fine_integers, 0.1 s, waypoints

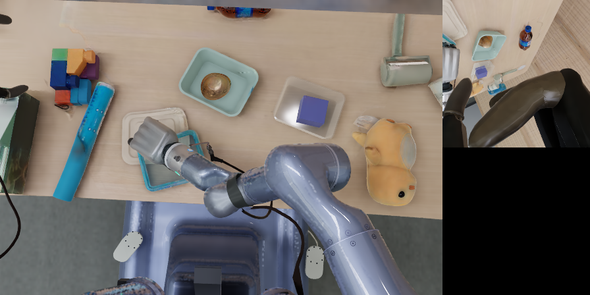R 284 145 31, -45 11 -88, 50 85 -15, 104, tips -37 72 132, -43 163 130, -42 76 82, -54 86 64, -63 85 45. L 406 355 329, 42 -68 -60, 87 13 47, 100, tips 13 66 138, 25 155 145, 30 82 92, 50 88 87, 55 83 59. Camera 164 -10 980, 16 1 -99, 5 -100 0
28390,14507,3131,-7453,-25504,310,10400,-3733,7166,13175,-4343,16293,13026,-4150,7567,8207,-5396,8571,6413,-6349,8497,4499,40588,35535,32867,16270,15140,-2116,9998,1337,6614,13804,2480,15472,14467,3042,8185,9159,4964,8765,8736,5468,8318,5938

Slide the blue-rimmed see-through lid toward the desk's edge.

27003,12889,3076,-7099,-25620,500,10400,-3732,7166,13175,-4343,16293,13026,-4150,7567,8207,-5396,8571,6413,-6349,8497,4499,40588,35535,32867,16270,15140,-2116,10000,1336,6612,13805,2480,15472,14467,3042,8185,9159,4964,8765,8736,5468,8319,5938
